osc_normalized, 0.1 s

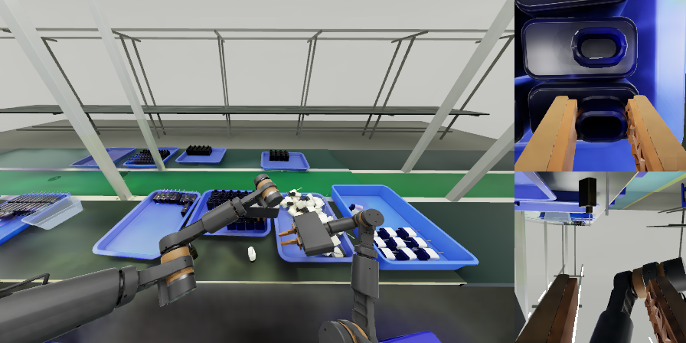R 409 -93 131, -9 96 -26, -100 -9 0, 26. L 545 -18 75, 27 -2 -96, -5 -100 0, 17. Base. Camera 96 0 613, 85 0 -53, 1 -100 0

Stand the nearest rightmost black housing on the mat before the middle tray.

[0.000, 0.000, 0.000, 0.000, 0.000, 0.000, 0.27, -0.009, 0.007, 0.000, 0.003, 0.008, 0.000, 0.67, 0.000, 0.000, 0.000]
